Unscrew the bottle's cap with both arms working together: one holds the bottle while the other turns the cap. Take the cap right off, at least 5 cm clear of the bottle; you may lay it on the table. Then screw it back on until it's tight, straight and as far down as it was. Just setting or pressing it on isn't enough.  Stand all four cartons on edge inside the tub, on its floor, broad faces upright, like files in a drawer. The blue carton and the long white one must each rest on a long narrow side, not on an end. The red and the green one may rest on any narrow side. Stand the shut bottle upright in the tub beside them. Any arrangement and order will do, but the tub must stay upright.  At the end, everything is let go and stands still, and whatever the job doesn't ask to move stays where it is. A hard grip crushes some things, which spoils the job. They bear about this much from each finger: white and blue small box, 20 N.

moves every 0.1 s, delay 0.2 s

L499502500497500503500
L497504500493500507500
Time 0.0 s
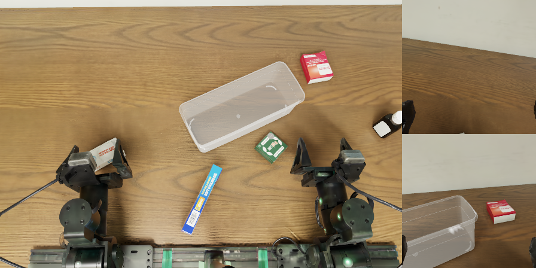C571 R567679306496508600599512503094 L441683307493511599599485508094

L495506500488501512500
L493502500486502517500
L492493500487504519500
L493491501487506521500
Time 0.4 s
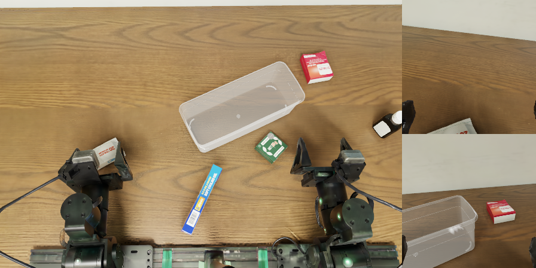C571 R567679306496508600599512503094 L439689306492526596599494510094

L494493501485507521495
L494494502485509520495
L492493503485510519500
L492493503485511518500
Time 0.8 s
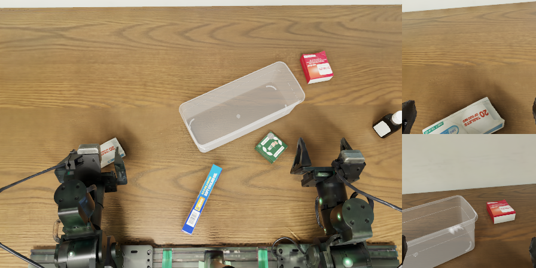C571 R567679306496508600599512503094 L437692305490544589599513505090

L494494504485513517500
L493494505485514516500
L492494505485515515500
L492495506485517514500
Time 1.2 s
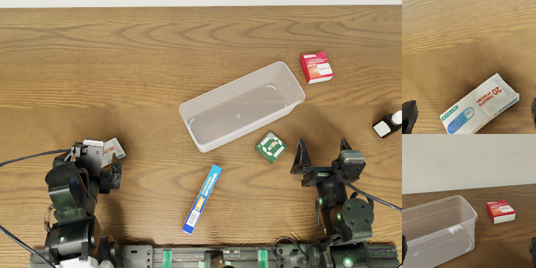C571 R567679306496508600599512503094 L434696304490561578596528491089

L492495506486518512494
L492495507486519511494
L492496507486521509500
L491496508487522507500
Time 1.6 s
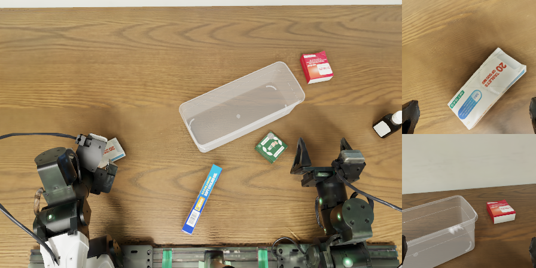C571 R567679306496508600599512503094 L431699303493577564590533471084

L491497509487523505500
L491497510488524503500
L491498510490524501500
L490499510491525500500
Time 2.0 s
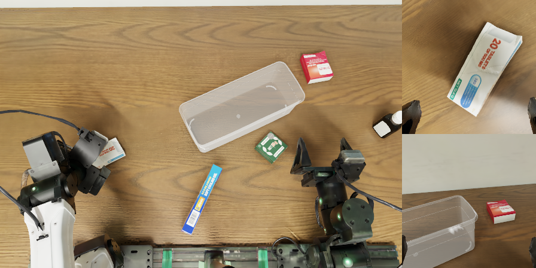C571 R567679306496508600599512503094 L429703302501589545581526448084

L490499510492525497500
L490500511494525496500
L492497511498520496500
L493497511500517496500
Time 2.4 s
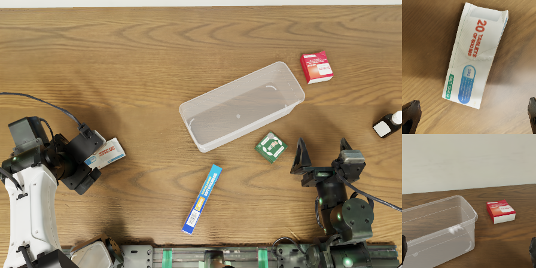C571 R567679306496508600599512503094 L426706301512595527569511429084

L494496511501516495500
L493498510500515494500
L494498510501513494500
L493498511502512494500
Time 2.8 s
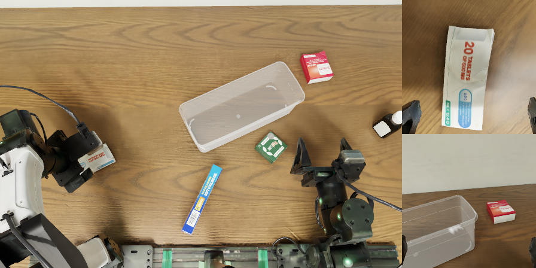C571 R567679306496508600599512503094 L424708302521596519558503419084

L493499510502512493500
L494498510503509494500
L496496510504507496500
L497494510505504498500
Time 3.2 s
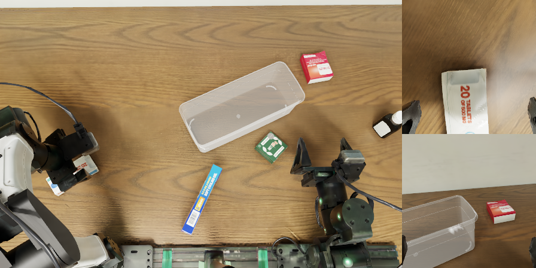C571 R567679306496508600599512503094 L423710302528595513550497413084

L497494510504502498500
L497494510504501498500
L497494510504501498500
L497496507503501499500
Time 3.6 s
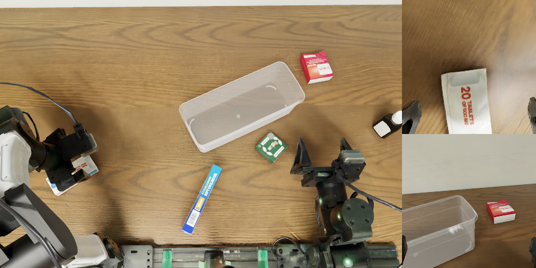C571 R567679306496508600599512503094 L423709302529595513547498412084

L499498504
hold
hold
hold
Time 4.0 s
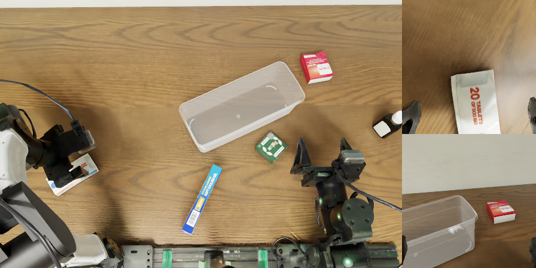C571 R567679306496508600599512503094 L422708304530594516546500411084

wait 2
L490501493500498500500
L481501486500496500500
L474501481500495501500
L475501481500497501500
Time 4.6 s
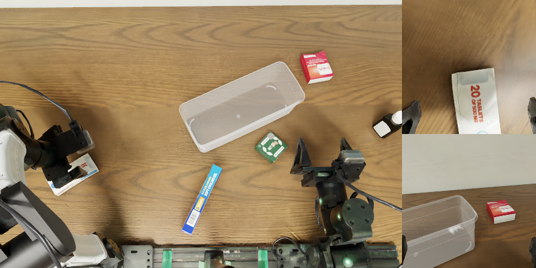C571 R567680306496508600599512503094 L419708302530594517550499413084

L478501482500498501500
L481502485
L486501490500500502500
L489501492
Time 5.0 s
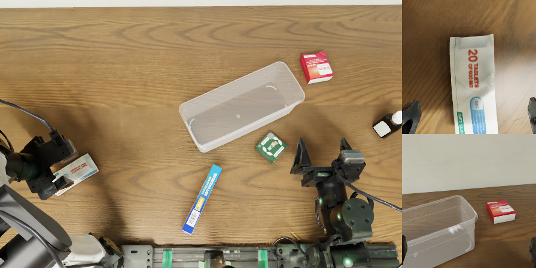C571 R567680306496508600599512503094 L411708297530594519555499416084

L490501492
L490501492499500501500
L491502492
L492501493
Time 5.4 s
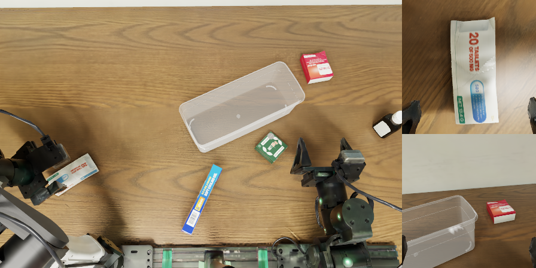C571 R567680306496508600599512503094 L408708295529594520556500417084

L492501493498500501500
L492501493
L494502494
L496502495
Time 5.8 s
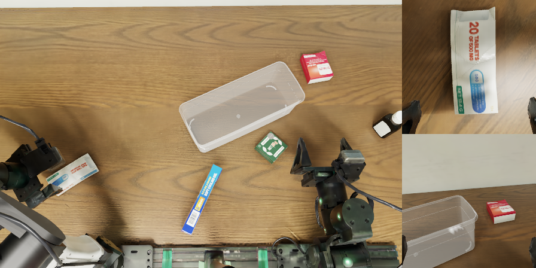C571 R567680306496508600599512503094 L406708293529593520557500418084

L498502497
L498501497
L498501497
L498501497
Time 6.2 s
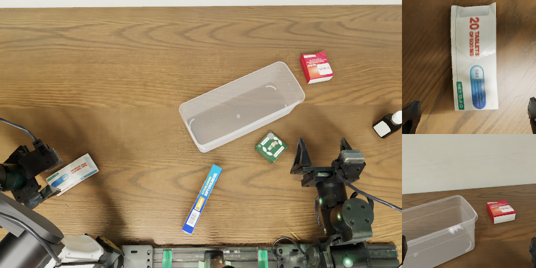C571 R567680306496508600599512503094 L405708293530593520556500417084

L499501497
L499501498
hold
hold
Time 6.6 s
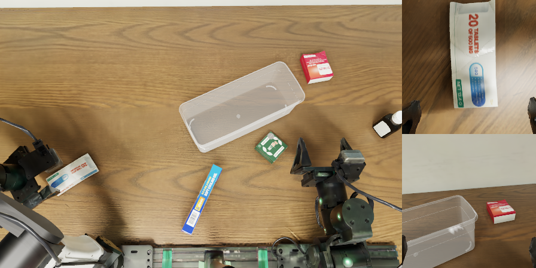C571 R567680306496508600599512503094 L405708292528594519556499417084

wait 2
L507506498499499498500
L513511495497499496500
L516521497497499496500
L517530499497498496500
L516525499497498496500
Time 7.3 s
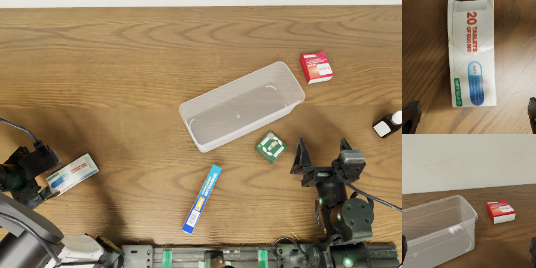C571 R567680306496508600599512503094 L405710291529594518556499417084

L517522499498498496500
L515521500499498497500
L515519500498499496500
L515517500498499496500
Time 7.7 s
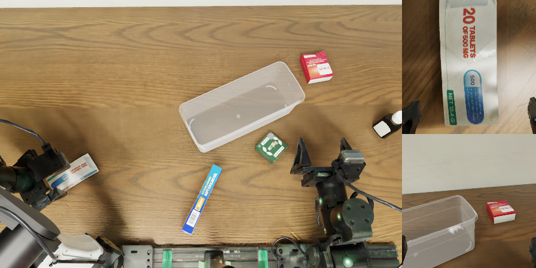C571 R567680306496508600599512503094 L406717292528594518557498418084

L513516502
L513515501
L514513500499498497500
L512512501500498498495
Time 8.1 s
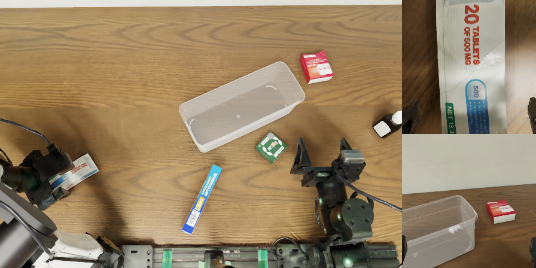C571 R567680306496508600599512503094 L407721293529594517556498417084

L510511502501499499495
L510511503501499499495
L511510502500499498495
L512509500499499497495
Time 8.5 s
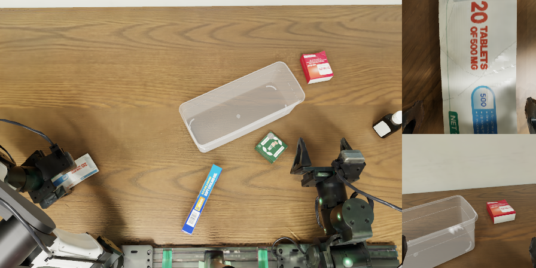C571 R567680306496508600599512503094 L406723295526595519557501418078

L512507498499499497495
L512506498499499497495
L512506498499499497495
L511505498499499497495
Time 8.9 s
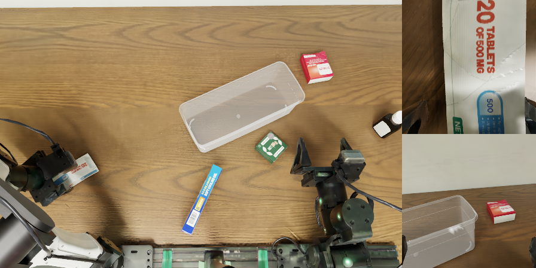C571 R567680306496508600599512503094 L407724295526595519557501418070

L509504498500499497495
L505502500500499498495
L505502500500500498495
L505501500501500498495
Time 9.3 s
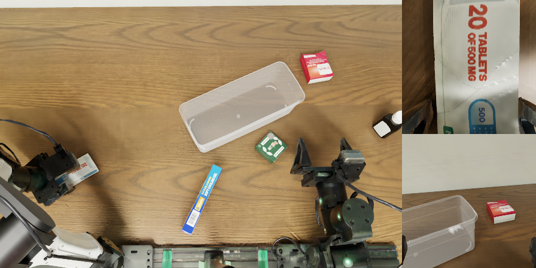C571 R567680306496508600599512503094 L408725294527594518557499418063

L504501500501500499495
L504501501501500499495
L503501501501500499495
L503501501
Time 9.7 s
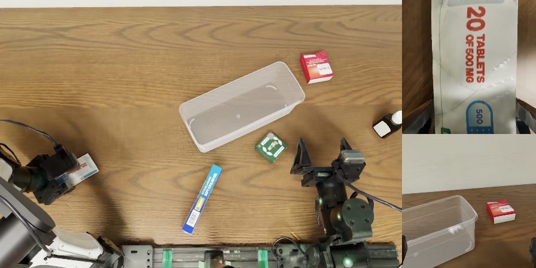C571 R567680306496508600599512503094 L409725294528594518558499418056

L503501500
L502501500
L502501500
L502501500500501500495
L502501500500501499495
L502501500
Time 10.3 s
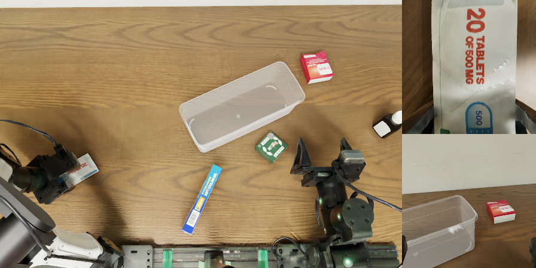C571 R567680306496508600599512503094 L409725294528594519558499419052

L502501501
L502501500
L502501500500501500495
L502501500500501500508
L502501500
L502501500
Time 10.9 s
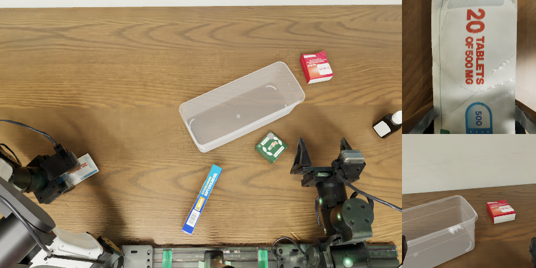C571 R567680306496508600599512503094 L409725294528594519558499419052

L502501500
L502501500
L502501500
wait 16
R496499499498499504500 L501493501502500502500
R492498498496497507500 L500485502504501504500
R486495497493496513495 L504472503507500506500
R482486495493495518495 L504460506509498508500
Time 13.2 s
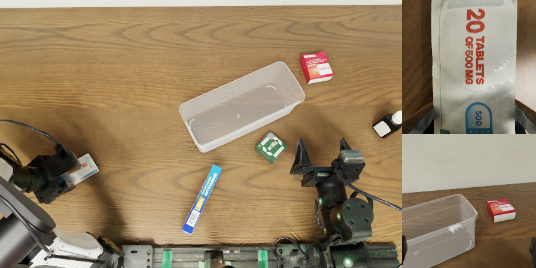C571 R566682306495512599599514503094 L410725294528594519557499418052

R482479495494496519495 L516460506509496504500
R485479496495498519495 L528468504507493498500
R488482497495499517495 L532476502504492494500
R489484497495500516495 L535479502502492492500
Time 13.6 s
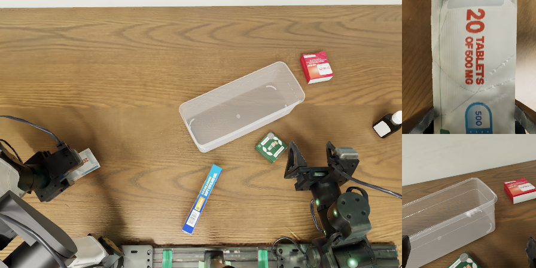C571 R559681304486521597595530508087 L415715296523593527557509418052

R489483497494500515495 L536479503502492491500
R488482496494500515495 L540480502502492490500
R492483498497501512500 L529483502502492492500
R492483498497502512495 L530483502500493492500
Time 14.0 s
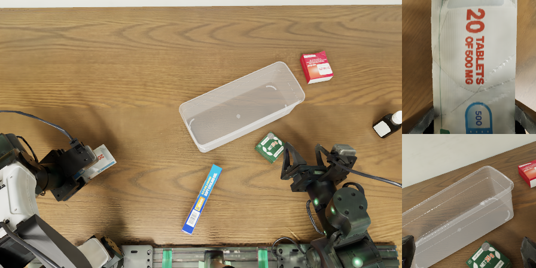C571 R555681303480529593590543506080 L428710296530591529561505421052

R491484498495502512495 L534483502499495490500
R489483497493501513500 L540481501499496489500
R492483499496502511500 L529484501500495491500
R491483499496502511495 L530483501498496491500
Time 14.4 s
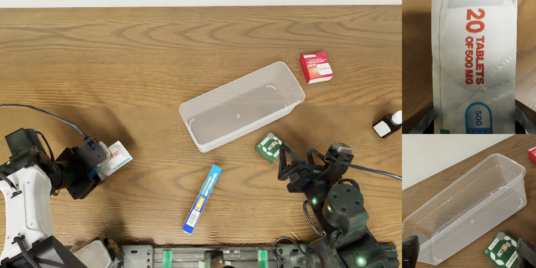C571 R551680302475535591585553503075 L439706296538588528562498421052

R489484498494502511495 L535483501497498490500
R488483497493502512500 L540480501497499489500
R491483499495502510500 L529481503498497491500
R491483499495503510500 L529480503497498491500
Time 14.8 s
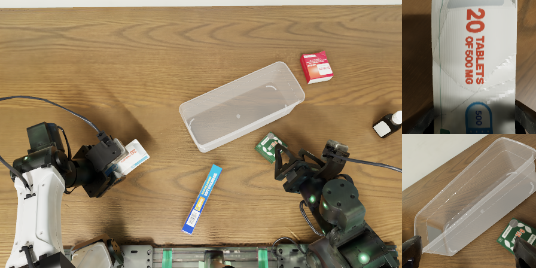C571 R547679300471541587580561498070 L451704296547585523559489420052

R488484498494503511500 L533478504496499490500
R486483498492503512500 L539475506495501489500
R491483499495504510500 L528475509497499492500
R490483499495505510500 L529475510496499492500
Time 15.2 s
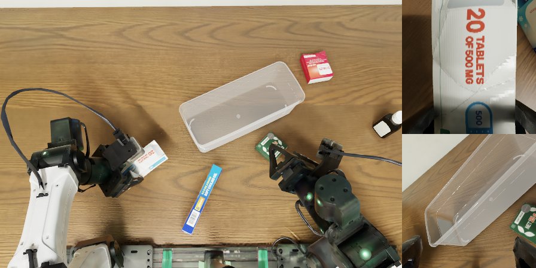C571 R543678299467547582574567492070 L463701294556581515555477419052

R488483498493505510500 L533475509494500491500
R486482499491505510500 L540474509493501490500
R490483501495505509500 L530476508495499492500
R489483500495506509500 L531476508493499492500
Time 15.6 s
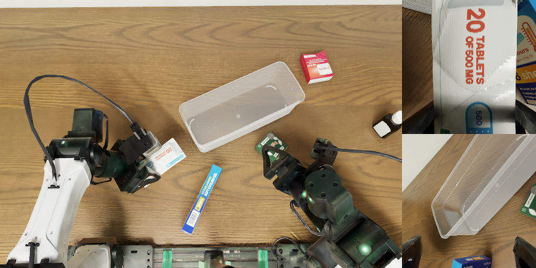C571 R538677298465553577569570483070 L474697294563578505549466420052

R487484498493506509500 L534474510492499492500
R484481499492507510500 L541473510491501491500
R489482500494507509500 L531475510494499493500
R488483500494508509500 L531475510493499494500
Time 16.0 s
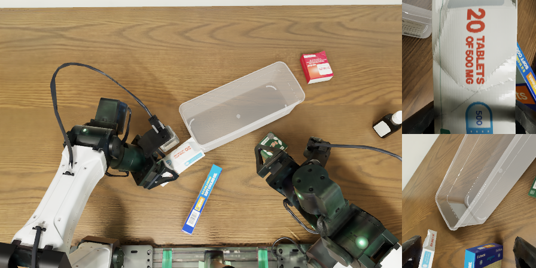C571 R533676296464559572564572473070 L485694293568573494544454423052

R488483500494508508500 L532475510492498494500
R487483500495508508500 L533475510492499494500
R489484501496508507500 L529477509493498494500
R493484501498507506500 L522479510496498495500
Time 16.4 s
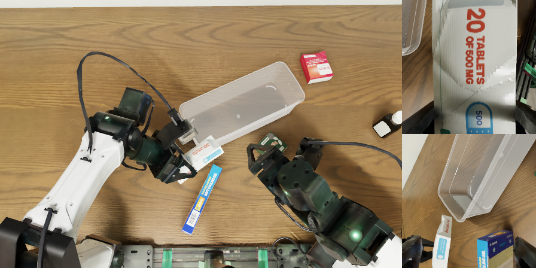C571 R529674295464564568558573463070 L495691293570569485540443428052

R494485502499506505500 L518480509497498496500
R495485502499505504500 L516481509498498497500
R495485502500505504500 L515481509499499497500
R495485502501504504500 L513482509499499497500
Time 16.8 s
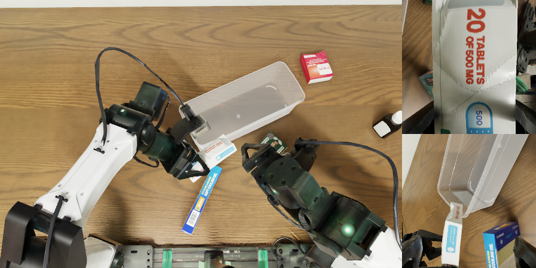C571 R526674295465567565554571455070 L501689294572567480539437433052

R496486501501504503500 L512483509500499497500
R496486502501504503500 L512483509500499497500
R496486502501504503500 L512483508500499497500
R497486502501503503500 L510483509500499497500
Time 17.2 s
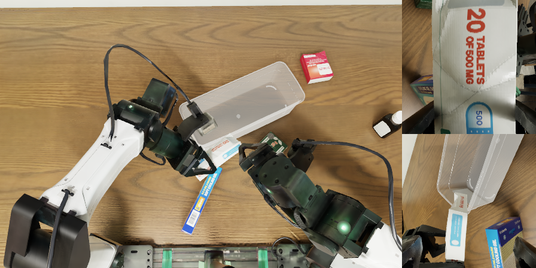C571 R525674294465568564552571452070 L505687294572565477538434435052

R498486502502503502500 L507484509501499497500
R499487503503502502500 L505485508503499497500
R499487503503502501500 L504486507503499498500
R499488503503501501500 L503486507503499498500
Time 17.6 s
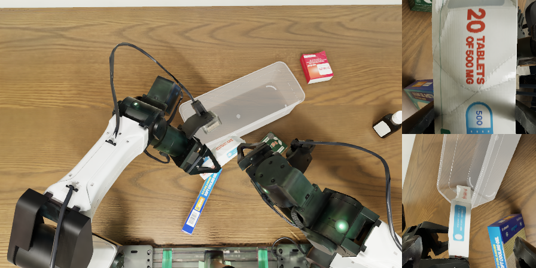C571 R524673294466569564550571450070 L506687294573564475538432437052

R499487503503501501500 L503486508504499498500
R500490502503501501500 L502488506503499498500
R501494501 L501492503
R501497501 L500495502
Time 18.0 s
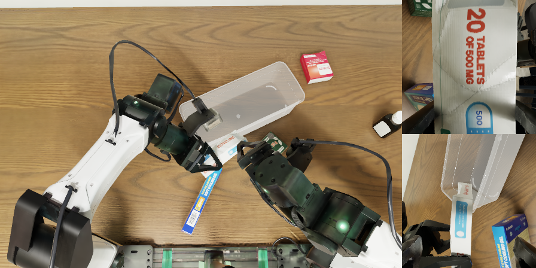C571 R524671295466568565549572451070 L507685295574564477538433436052

R500498500 L499496501
R500498500 L499496501
L500497500
L500497500
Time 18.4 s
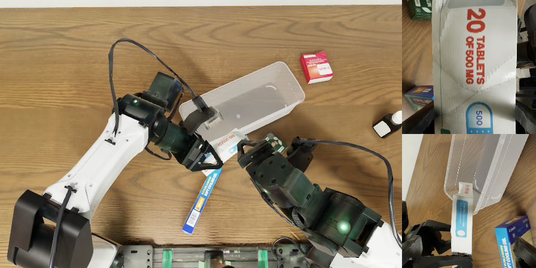C571 R524671295466567566549572451070 L508684296574563477538433436052

L500498500
hold
hold
hold
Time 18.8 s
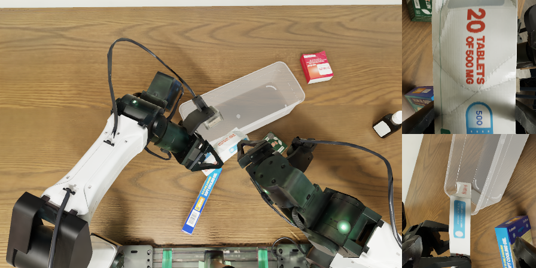C571 R524670295466567566549573452070 L508684296574563478537433436052

R498501504
R495503509
R491506515499498499500
R489509519499497498500
R489512517499497498500
R490513514499497499500
R493512509498497499500
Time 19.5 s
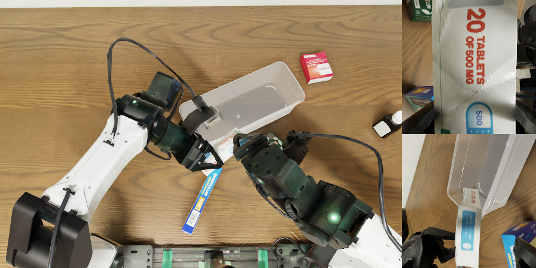C571 R521672300466566567549573452070 L508683296574563478537433436052

R495514507498497499495
R495515506498497499495
R496517506498498498500
R498520504497498497500
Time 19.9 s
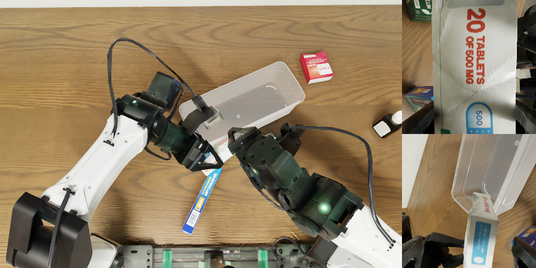C571 R519671303464565567548575454066 L508683296574563478537433436052

R499522504496498497495
R499523504496498497495
R499523503496498497495
R500521501496498497495
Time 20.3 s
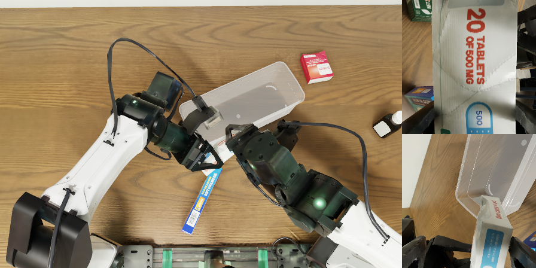C571 R518672305464565567548575454062 L508683296574563478537433436052

R501519500497498498495
R501518500497499498495
R501517499497499498495
R501516499497499498495
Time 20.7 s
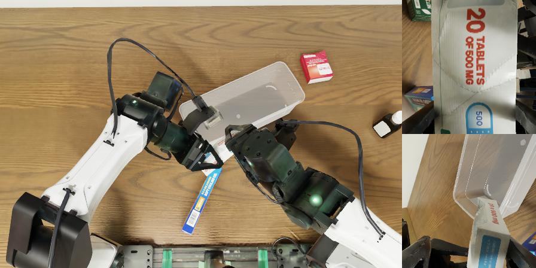C571 R518674306464565567549574454055 L508683296574563478538433436052

R501514499497499498495
R501510499498499498495
R501506499499499499495
R500502499500500500495
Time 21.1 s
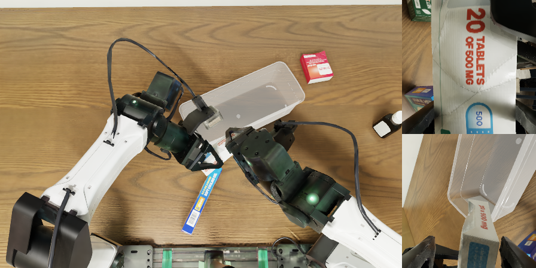C571 R518677306465567565550572452048 L508683296574563478538433436052

R500501500500500500495
R500499500500500500495
R500499500500500500495
R500499500500500500495
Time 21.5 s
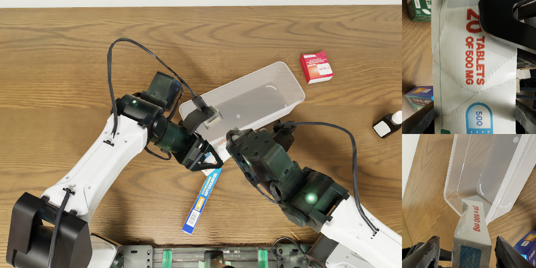C571 R518678306465568565550572452041 L508683296574563478538433436052

R500499500500500500495
R500499500500500500495
R500499500500500500495
R500499500500500500495
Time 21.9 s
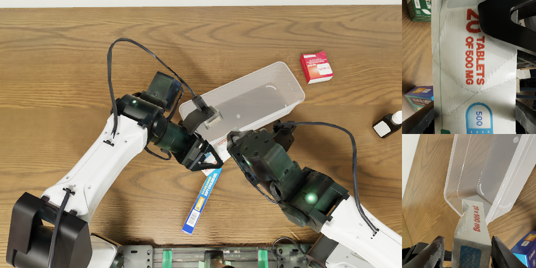C571 R518678306465568565550572452034 L508683296574563478538433436052

hold
hold
hold
hold
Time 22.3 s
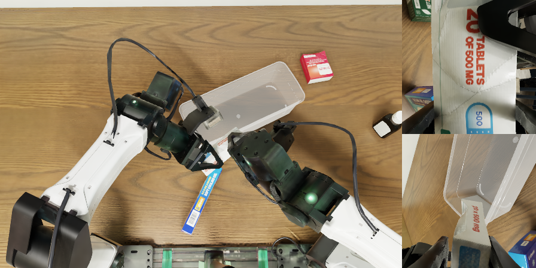C571 R518678306465568565551572452029 L508683296574563478537433436052

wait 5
R500499500500500500495
R500499500500500500495
R500499500500500500495
R500499501500500500508
hold
hold
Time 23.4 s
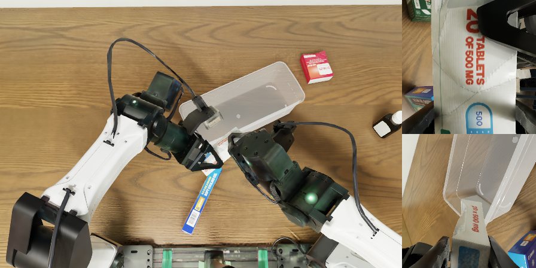C571 R518678306465568565551572452028 L508683296574563478537433436052

hold
hold
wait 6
L499500500500500500519
L499500500500500500519
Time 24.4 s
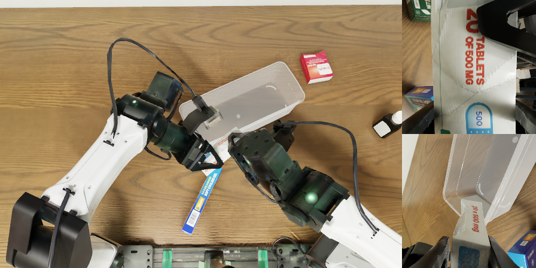C571 R518678306465568564551572452028 L508683296574563478537433436052

L500500500500500500509
R499498499
R499498499
R499498499
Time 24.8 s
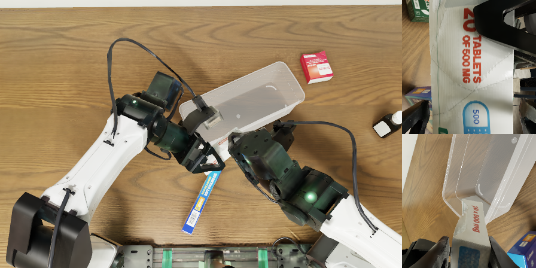C571 R518678306465568564551571452028 L508683296574563478537433435070

R502499506498502498500 L495496501
R505500513495504496500 L490492503
R509501524490506493500 L483484507
R511504529487507491500 L478479512503500499500
R511505533485507490500 L479480512504501499500
R514508534484507489500 L483484511504502498500
